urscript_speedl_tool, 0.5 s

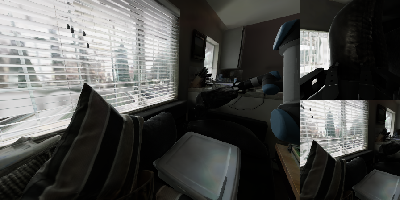R 774 138 1004, -50 43 75, 34 90 -29, 30. Camera 826, -1 21 98, 100 3 0

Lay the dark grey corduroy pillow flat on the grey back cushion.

speedl(in_tool([0.002, 0.034, -0.012, 0.01, 0.00, -0.02]), a=5)
rq_move(255)
